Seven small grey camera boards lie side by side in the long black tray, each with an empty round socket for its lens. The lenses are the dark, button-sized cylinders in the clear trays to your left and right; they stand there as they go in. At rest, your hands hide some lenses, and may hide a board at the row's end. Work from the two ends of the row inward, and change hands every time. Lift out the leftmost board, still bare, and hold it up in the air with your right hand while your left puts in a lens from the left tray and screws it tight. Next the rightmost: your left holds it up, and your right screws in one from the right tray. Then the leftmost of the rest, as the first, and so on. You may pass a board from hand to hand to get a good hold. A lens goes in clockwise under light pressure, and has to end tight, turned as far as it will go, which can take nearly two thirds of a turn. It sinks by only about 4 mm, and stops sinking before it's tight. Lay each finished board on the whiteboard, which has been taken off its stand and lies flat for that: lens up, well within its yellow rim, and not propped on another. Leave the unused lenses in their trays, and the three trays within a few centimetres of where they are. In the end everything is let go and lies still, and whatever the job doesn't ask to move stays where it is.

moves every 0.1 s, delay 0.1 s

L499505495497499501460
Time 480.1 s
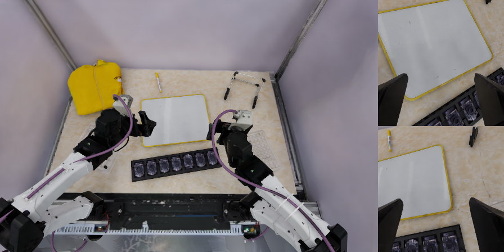C562 R536679347493528596597524500088 L461682353544541580589467468088

L498510491494497502460
L494522480488494504461
L491530471482491505487
L487540461476487507492
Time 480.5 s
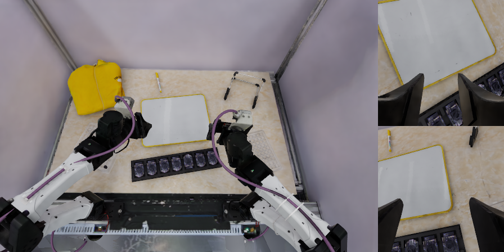C562 R536679347493528596597524500088 L460686350542547578590468471041

L482547454472484509500
L479554450470482510500
L476557449468481511500
L476559452470481512500
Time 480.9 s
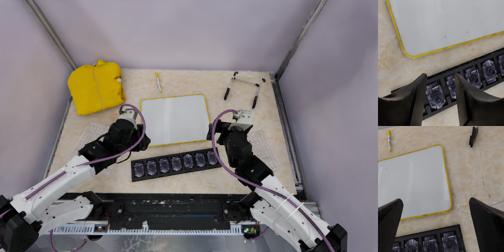C562 R536679347493528596597524500088 L458698337530568566595470487036

L477558455471481512500
L480548463477484510500
L483537472483487507500
L488522484491490505500
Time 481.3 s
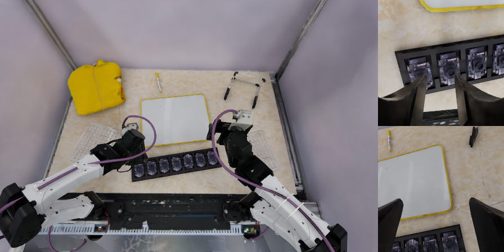C562 R536679347493528596597524500088 L454714325514587548598480507036

L492513492495494503500
L495506496498496502500
L495504498499497502500
L495503498499497502500
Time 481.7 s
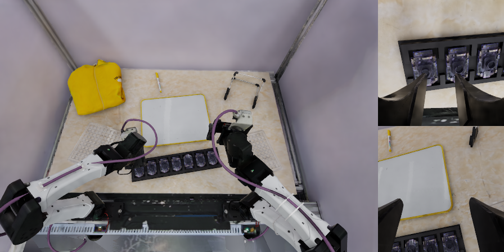C562 R536679347493528596597524500088 L452718322511589543598482513036

L495502499499497502500
L495502499499498502500
L495502499500498502500
L496502499
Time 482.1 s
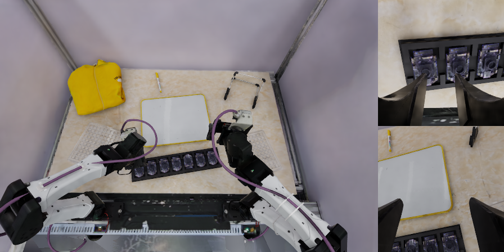C562 R536679347493528596597524500088 L452718322510590543597482514036

L497502499
L498501499
hold
hold
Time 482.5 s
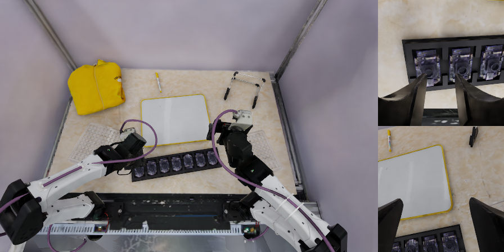C562 R536679347493528596597524500088 L451719322508590544597483515036

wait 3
L499503499498500501500
L498506498497500502500
L497513496495499505500
L495517494493499506500
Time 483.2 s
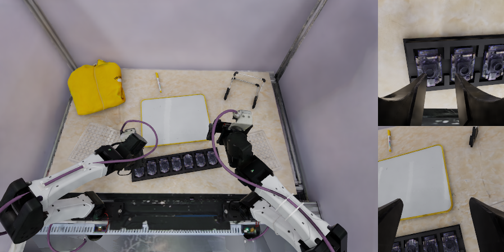C562 R536679347493528596597524500088 L451720321507590542598485515036

L494520493492498508500
L493520492492498508500
L494517493494498507500
L496512495495498505500
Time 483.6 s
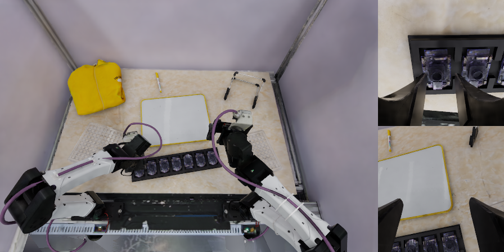C562 R536679347493528596597524500088 L449726319499594534598495517036

L497506497497499503500
L498503499
hold
hold
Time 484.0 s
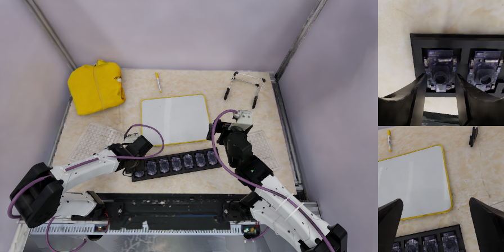C562 R536679347493528596597524500088 L448729318495595531598499518036

hold
L500499500500499500463
L500499500500499500463
L500499501500499500478
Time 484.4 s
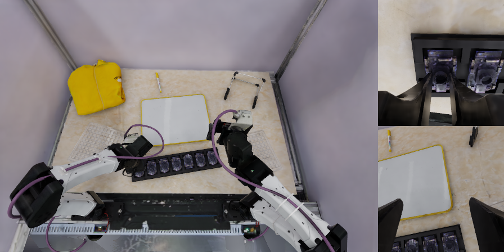C562 R536679347493528596597524500088 L448729318495595531598499518022

L500499501500500500479
L500499501500500500479
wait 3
R497501500501498500500 L501495501502500498490
R494502501501496500500 L503491502503500497490
R487504502503491500500 L505482505507500494490
R481504503505487501500 L507473508510500490490
R472505505508480501500 L509465510513500487490
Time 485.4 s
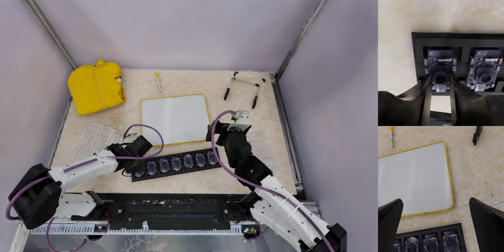C562 R535681347489529595597524504088 L448727318497594533598497519022

R465504506511476502500 L509462511514500486490
R458502507513471503500 L509467509513500488490
R451499507515467504500 L508471508511500489490
R446495507518464505500 L510477513507502489490
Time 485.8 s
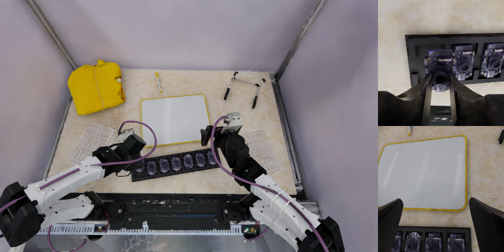C562 R527688348470526592594524524088 L451717321508589545597482517022

R443493506520461506500 L512479519504504487490
R440491505522458507500 L519477531501508482490
R440487504523457508500 L528470542500513476490
R440484502525457509500 L538463553501519470490
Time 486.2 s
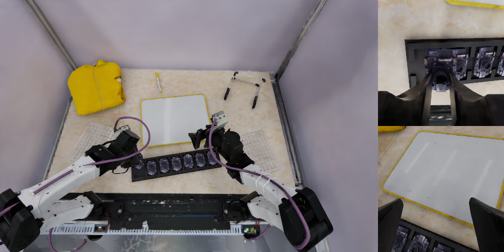C562 R512696351440521577580525555088 L450714325514588544595475520022

R440480500526457510500 L544459557501523467490
R442472502527459511500 L547457556502525465490
R446468504528461511500 L548455555503526464490
R453471502526464510500 L544456548504525465490
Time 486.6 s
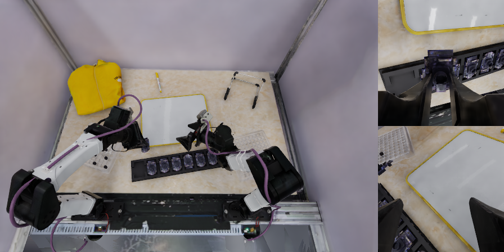C562 R496702353414510550551523583088 L457708341539585535588454514022

R458478500524467508500 L540457543505523467490
R466484498520472507500 L532462530506519473490
R472488497517476505500 L526466521507515478490
R481489496513482504500 L518471511507512484490
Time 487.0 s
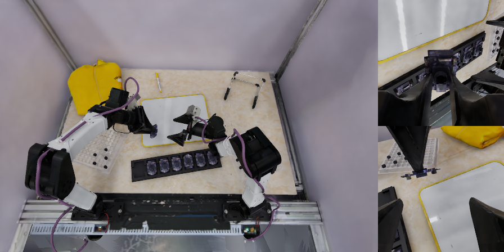C562 R484700355403498524524512596088 L465702353562574525575435506022

R486489496511487503500 L514475508508509488490
R491490496508492503500 L510478507508507490490
R493492497506495502500 L508481506508506492490
R494493499505497502500 L507482507508505492490
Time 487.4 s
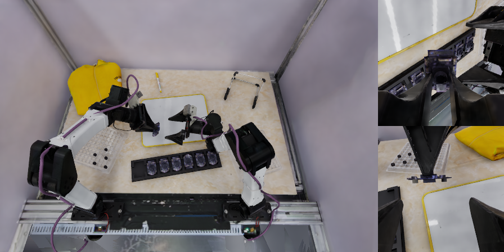C562 R481699354401495513512506599088 L468700354568570523572430503022

R495493500504497501500 L507482507508505493490
R495493501504498501500 L506483507507504493490
R495493501504498501500 L505486505506504495490
R496495501503499501500 L504490503504502497490
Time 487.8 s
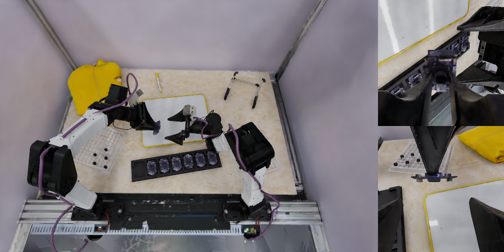C562 R480698354401494510510504599088 L469697355571566523568427498022

R497498500 L502495501
L501498500
hold
hold
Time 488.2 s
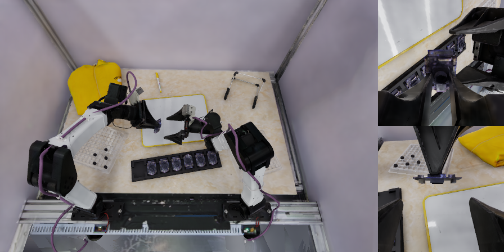C562 R479697354401493509509503600088 L469696356573564524567426495022

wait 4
R494500501
R488500501500500501500
R477499503500501502500
R471500504500502503500
R472499506500503503500
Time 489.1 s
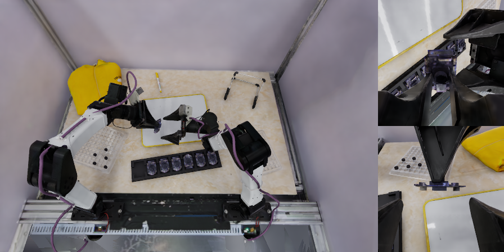C562 R474697354401492507506501600088 L469696356573564524567426495022

R477498508500504503500
R488497509499505502500
R496497508499505502500
R501498507498504501500
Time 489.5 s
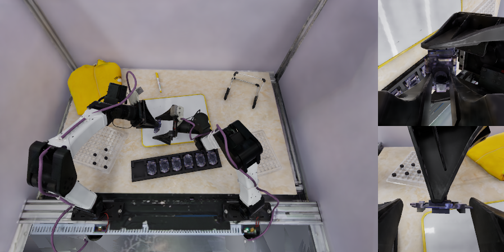C562 R467697354401490507507500600088 L469695356573564524567426495022

R501499505498503501500
R501500504498503500500
R501500504498503500500
R501500504
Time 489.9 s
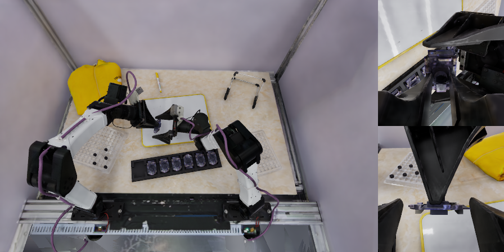C562 R467697355401489508508500600088 L469695356573564524567426495022

R501500502
hold
hold
hold
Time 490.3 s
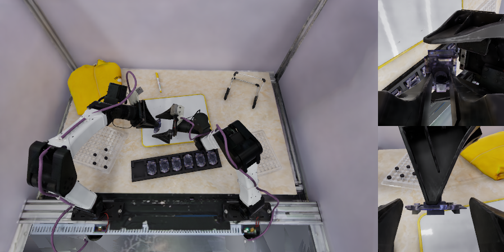C562 R467697356401489510510500599088 L469695356573564524567426495022

hold
R501501499499499500460
R501500499500499500460
R501500499500499500460
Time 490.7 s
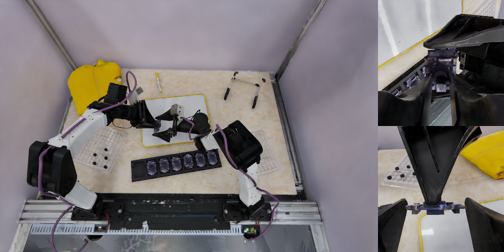C562 R467697356401489510510501599070 L469695356573564524567426495022

R501500499500499500460
R501500499500499500460
R501500499500499500460
hold
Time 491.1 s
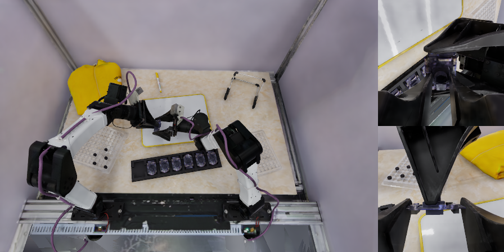C562 R467697356401489510510502599065 L469695356573564524567426495022

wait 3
L500500500500500500525
L500500500500500500525
L500500500500500500523
hold
hold
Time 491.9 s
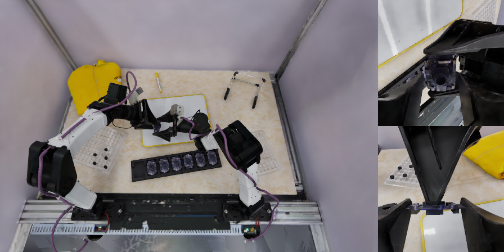C562 R467697355401489509509502600065 L469695356573564524567426495045

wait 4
L497497500
L495495500
L489490500
L484486501
L479484501500500500500
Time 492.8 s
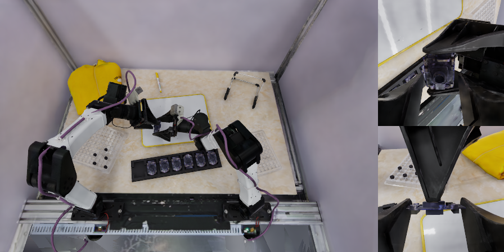C562 R467697355401489509509502600065 L468694356572565524567426496045

L477483498499500499500
L471493492494492500500
L466501488489484501500
L456515484482471503484
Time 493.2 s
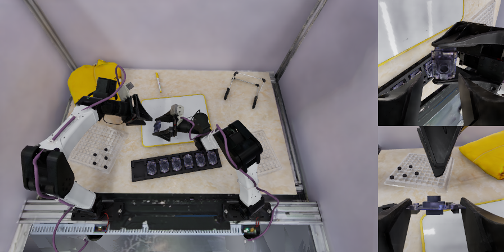C562 R467697355401489509509502600065 L460689358570565529568427500045

L448531479474461506484
L439545477467450508489
L432551477463442509500
L428553476461437510500
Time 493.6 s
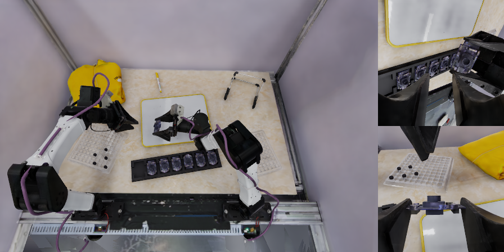C562 R467697355401489509509502600065 L445693354554574539565433537030

L426553475460434510500
L428554473461435510500
L431556471462437510500
L440555470465443509500
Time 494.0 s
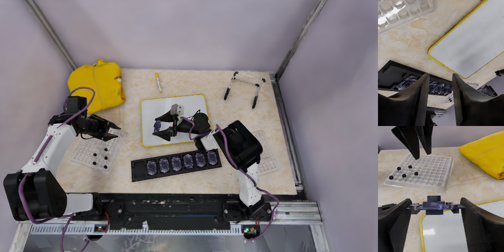C562 R467697355401489509509502600065 L424704350523590537530458585030

L447556470467449508500
L461552472472461506500
L472546474477471504500
L484536478484483503500
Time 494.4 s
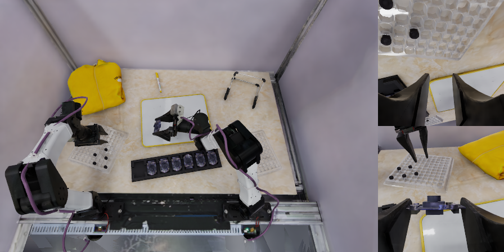C562 R467697355401489509509502600065 L410714347504598520489480597030

L491530481488490502500
L495525483490494501500
L496522485491496501500
L496520486492497501500
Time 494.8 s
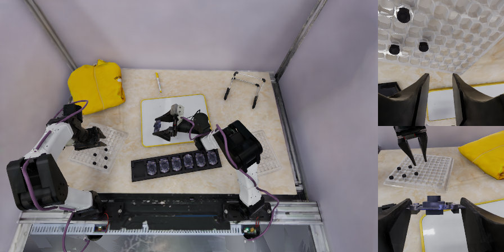C562 R467697355401489509509502600065 L408718346501599515481485597030

L496520485492497501500
L497519485492497501500
L497519484492497500500
L498516486492498500500
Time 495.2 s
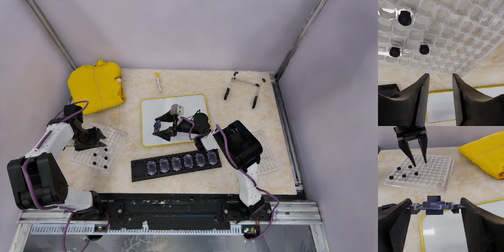C562 R467697355401489509509502600065 L407720345500599513479487597030

L498509492495499500500
L499503496
L500500498
hold
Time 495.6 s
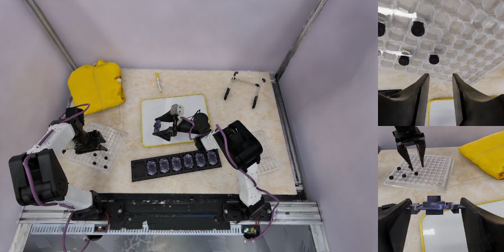C562 R467697355401489509509502600065 L407723343499600508478492597030

hold
L500503499499500500500
L500506498498500500500
L499512497496500499500
L499517496494500498500
L499518496493500498500
L500515497495501498500
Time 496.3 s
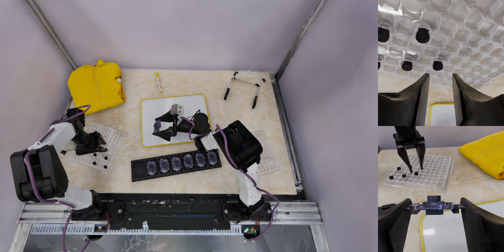C562 R467697355401489509509502600065 L406727341500600503477497597030

L501508500
L500503502
hold
hold
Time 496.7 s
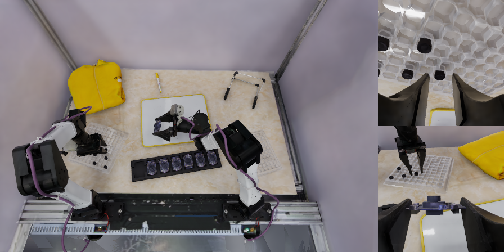C562 R467697355401489509509502600065 L406729341501600500477500597030

hold
hold
L501500500500501500470
L501500500500501500470
L501500500500501500483
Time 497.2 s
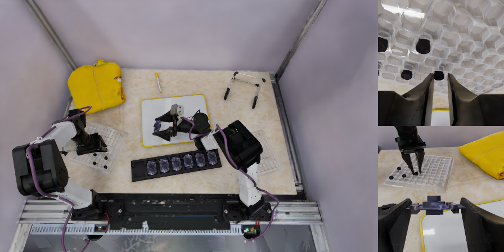C562 R467697355401489509509502600065 L406729341501600501477499597015

L501500500500501500488
L501500500500501500488
L501500500500500500488
hold
